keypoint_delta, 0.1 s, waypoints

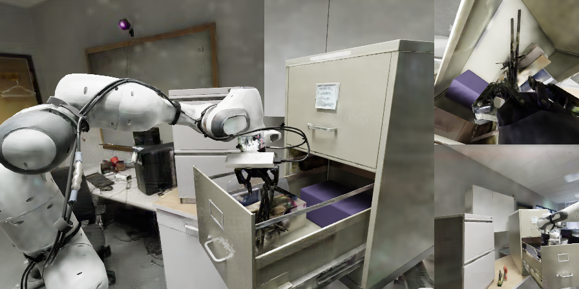R 125 341 670, 15 98 12, -91 10 40, 61. Camera 681, -1 25 97, 100 5 0

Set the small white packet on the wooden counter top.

R500502498511497506501501505
